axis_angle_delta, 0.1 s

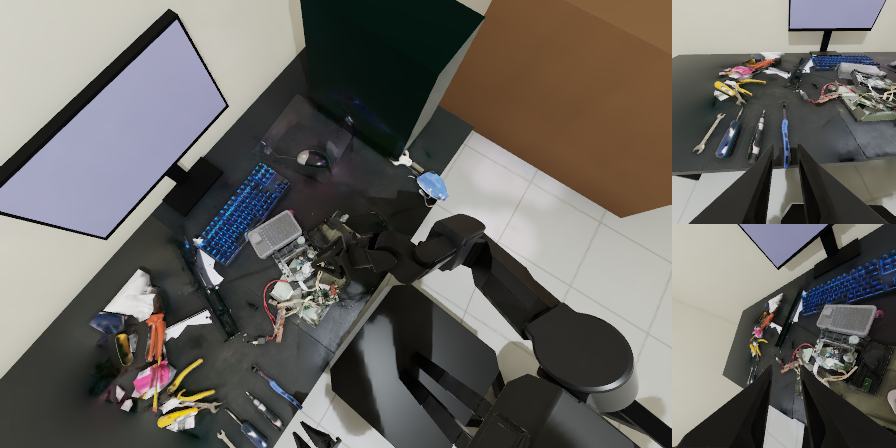R 460 -63 285, 63 60 -49, 19 -73 -66, 32. L 240 288 117, 93 1 -37, 1 -100 0, 27. Camera 381 -26 961, 15 -19 -97, -78 -63 0

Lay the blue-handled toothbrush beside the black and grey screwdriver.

right position: 0.0 0.0 0.0; rotation: 0.41 -0.87 0.29 0.1; gripper: 3.3
left position: 0.3 -0.3 1.6; rotation: 0.04 -0.97 -0.25 1.9; gripper: 2.7
